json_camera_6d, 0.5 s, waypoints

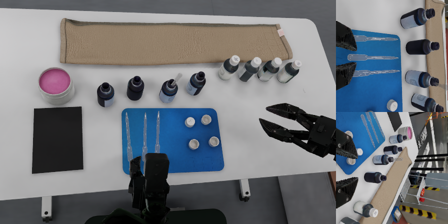R 254 9 786, -79 -35 50, 57 -71 40, 36. L -62 132 828, -14 -39 91, 98 6 17, 22. Camera 855, 18 -37 -91
{"right": {"position": [0.254, 0.009, 0.786], "rotation": [-0.214, -0.604, -0.768, 0.572, -0.715, 0.402], "gripper": 0.036}, "left": {"position": [-0.062, 0.132, 0.828], "rotation": [0.124, -0.918, -0.377, 0.983, 0.062, 0.173], "gripper": 0.022}}

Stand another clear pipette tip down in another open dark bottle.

{"right": {"position": [0.254, 0.009, 0.786], "rotation": [-0.214, -0.603, -0.768, 0.572, -0.715, 0.402], "gripper": 0.036}, "left": {"position": [-0.066, 0.130, 0.856], "rotation": [0.124, -0.918, -0.377, 0.983, 0.062, 0.172], "gripper": 0.022}}
